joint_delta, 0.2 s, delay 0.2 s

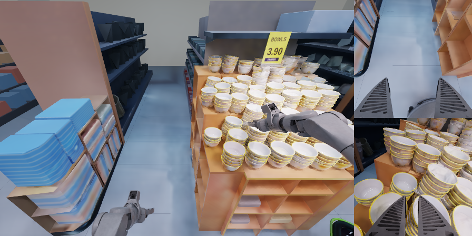R joints -27 -55 -16 -91 39 -44 9, 753 -418 238, 82 7 -57, 24 -94 23, 30. L joints 68 -1 0 -102 0 54 0, 437 220 -130, 49 -1 -87, 0 -100 2, 119. Base. Camera 56 23 723, 84 0 -55, 1 -100 0

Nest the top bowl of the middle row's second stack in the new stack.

R497496501497500498499502 L500500500500500500500499 B500500500
